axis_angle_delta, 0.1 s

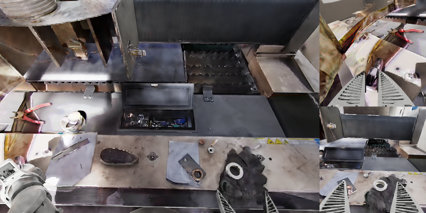R 334 -260 118, 92 0 -39, 0 -100 1, 119. L 406 487 31, 37 75 -55, 80 -56 -22, 30. Camera 279 -31 616, 59 1 -81, 2 -100 0

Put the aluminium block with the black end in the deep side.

right gripper: 11.9
left position: -0.2 -0.7 0.4; rotation: -0.39 0.92 -0.06 0.1; gripper: 2.0
